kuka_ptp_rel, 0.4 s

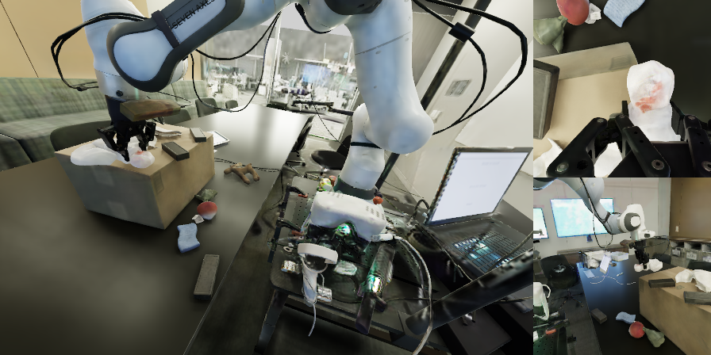R joints 14 30 6 -97 -9 135 28, 672 227 328, 13 0 -99, 6 100 1, 49. Camera 193 565 595, 17 -83 -53, -95 -29 15

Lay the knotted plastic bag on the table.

PTP_REL {A1 4.47, A2 -0.99, A3 0.32, A4 -0.16, A5 -0.83, A6 -1.25, A7 5.19}
GRIP(10.9)
